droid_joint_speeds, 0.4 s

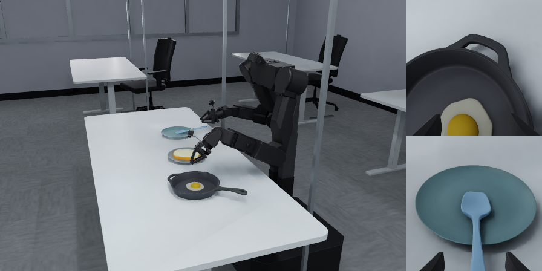R joints 28 1 -51 -112 -23 40 21, 230 -414 83, 95 -10 -30, -10 -99 3, 44. L joints 17 -7 1 100 -1 -23 -71, 503 223 110, 70 0 -71, -28 -92 -28, 49. Camera 971 1696 796, -31 -89 -34, -94 33 0

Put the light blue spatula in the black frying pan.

[0.01, 0.01, 0.01, 0.00, 0.00, -0.01, 0.00, 0.55, 0.03, -0.05, 0.30, -0.15, 0.31, 0.10, -0.01, 0.50]
